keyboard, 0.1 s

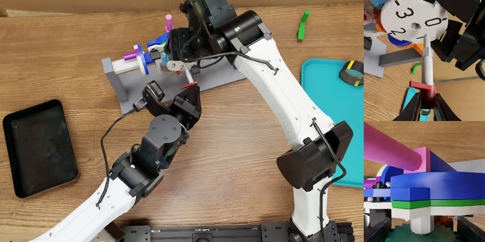R -25 642 408, -53 78 33, 84 46 28, 59. L 10 636 292, 38 24 89, 38 -92 9, 13. Camera 908, -2 94 33, 100 2 0

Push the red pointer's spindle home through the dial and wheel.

R> x12 L> x13
